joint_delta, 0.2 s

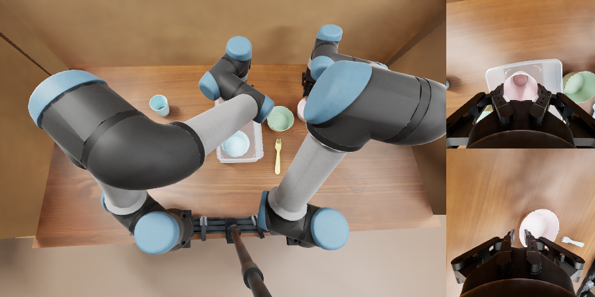R joints -199 -62 103 -119 -97 57, 551 -330 63, -23 -6 -97, -94 -24 23, 24. L joints -220 -71 108 -128 -90 -32, 508 0 116, 0 0 -100, -14 -99 0, 73. Camera 40 55 918, 30 0 -95, -2 -100 0

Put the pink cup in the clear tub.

R500505508488500500476 L501530517455500500460
